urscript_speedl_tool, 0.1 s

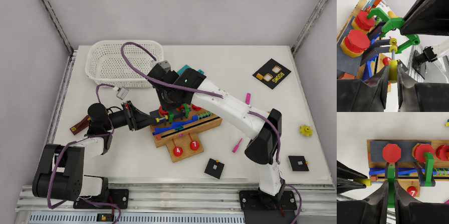R -10 751 465, -20 84 50, 94 1 35, 10. L -65 791 433, 94 0 34, 24 -72 -66, 13. Camera 958, -1 86 50, 100 1 0

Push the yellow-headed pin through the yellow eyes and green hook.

speedl(in_tool([0.000, 0.000, 0.000, 0.00, 0.00, 0.00]), a=5) # right
rq_move(255) # right
speedl(in_tool([0.003, -0.003, -0.002, 0.01, -0.02, -0.02]), a=5) # left
rq_move(255) # left
